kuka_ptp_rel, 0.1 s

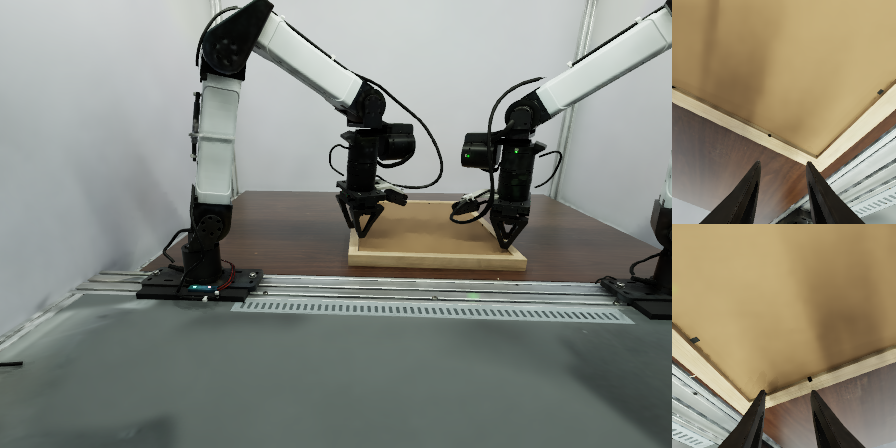R joints 59 93 57 -54 4 -7, 150 -178 46, 7 -4 -100, 91 -41 8, 44. L joints -65 100 69 -59 -7 -1, 149 129 63, 11 5 -99, -89 -43 -12, 46. Camera -560 130 303, 95 6 -31, 6 -100 0

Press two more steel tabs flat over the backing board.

R: PTP_REL {A1 0.01, A2 0.00, A3 -0.17, A4 0.29, A5 0.12, A6 0.02}
R: GRIP(43.6)
L: PTP_REL {A1 0.03, A2 0.27, A3 -0.37, A4 0.66, A5 -0.02, A6 -0.15}
L: GRIP(47.1)
